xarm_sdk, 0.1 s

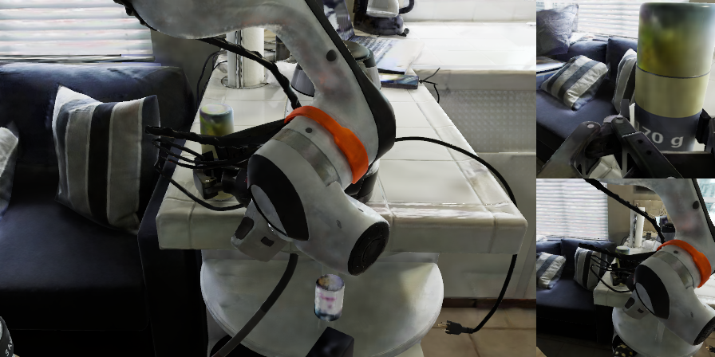R 407 -99 382, 46 88 -10, 89 -46 0, 54. Camera -187 -509 753, 77 41 -49, 47 -88 0
arm.set_servo_cartesian([406.8, -98.6, 381.6, -178.2, -84.5, 60.8])
arm.set_gripper_position(526)

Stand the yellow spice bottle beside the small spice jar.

arm.set_servo_cartesian([403.4, -97.2, 382.6, -178.0, -85.0, 60.6])
arm.set_gripper_position(138)
